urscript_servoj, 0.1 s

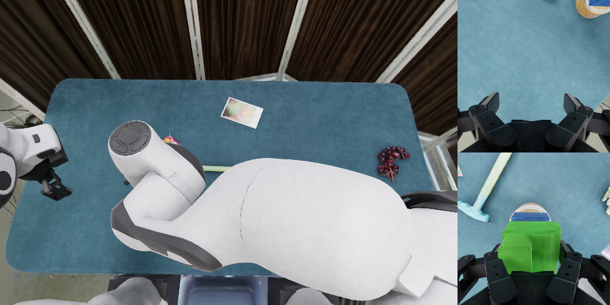R joints 4 12 50 -132 -5 141 66, 296 193 149, -7 8 -99, -80 -60 1, 60. L joints -2 -28 36 -158 22 132 25, 311 442 192, 0 0 -100, -82 -58 0, 85. Camera 153 -2 864, 36 1 -93, 6 -100 1
servoj([0.0750, 0.2138, 0.8725, -2.2992, -0.0940, 2.4651, 1.1500]) # right
rq_move(76) # right
servoj([-0.0322, -0.4909, 0.6248, -2.7580, 0.3809, 2.3098, 0.4396]) # left
rq_move(1) # left

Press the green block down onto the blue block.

servoj([0.1025, 0.2652, 0.8508, -2.2680, -0.1240, 2.4800, 1.1889]) # right
rq_move(196) # right
servoj([-0.0322, -0.4909, 0.6248, -2.7580, 0.3811, 2.3098, 0.4366]) # left
